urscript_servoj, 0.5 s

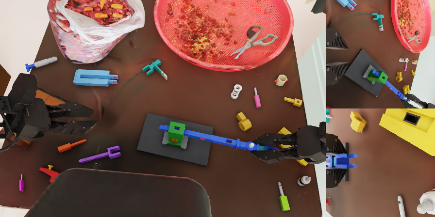R joints -54 -91 83 -107 140 2 -46, 342 -291 75, 10 70 -71, -99 15 0, 22. L joints -46 100 -60 -140 70 23 -16, 349 170 179, 37 -64 -67, -86 -50 0, 26. Camera 73 -45 819, 45 4 -89, 9 -100 0
servoj([-0.9432, -1.5882, 1.4459, -1.8708, 2.4350, 0.0271, -0.8104]) # right
rq_move(203) # right
servoj([-0.8091, 1.7417, -1.0546, -2.4441, 1.2193, 0.4006, -0.2836]) # left
rq_move(193) # left

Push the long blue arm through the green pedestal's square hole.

servoj([-0.9507, -1.5728, 1.4380, -1.9037, 2.4363, -0.0150, -0.7878]) # right
rq_move(231) # right
rq_move(191) # left
